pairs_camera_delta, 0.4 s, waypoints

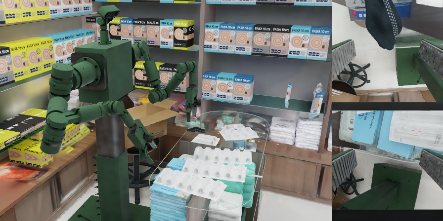R -59 217 1624, 40 67 62, -14 71 -69, 85. L 158 56 2124, 0 94 35, -41 32 -86, 85. Base. Camera 858, 0 -94 -34

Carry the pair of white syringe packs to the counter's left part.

R: position x=+0 y=+0 z=+0 rotation rx=-0.1 ry=+0.0 rz=+0.0 | L: position x=+0 y=+0 z=+0 | base forward=+12 left=-16 turn_left=+0.0
